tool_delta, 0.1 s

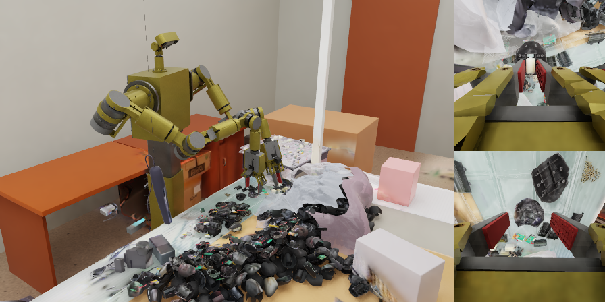R 127 826 1741, 1 99 17, -75 -10 66, 66. L 249 810 1784, 25 91 -34, -82 1 -58, 18. Camera 874, 0 34 94, 100 0 0

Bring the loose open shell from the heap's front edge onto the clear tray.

R525470472501500459501 L503541493496494513505
